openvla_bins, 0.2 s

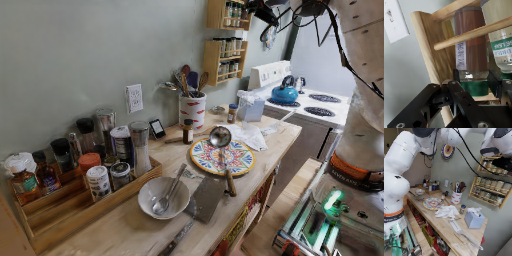R 309 -671 1052, -45 -22 87, -87 -11 -48, 41. Camera 459, 5 -89 -46

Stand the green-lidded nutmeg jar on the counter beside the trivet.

133 125 123 124 126 137 4
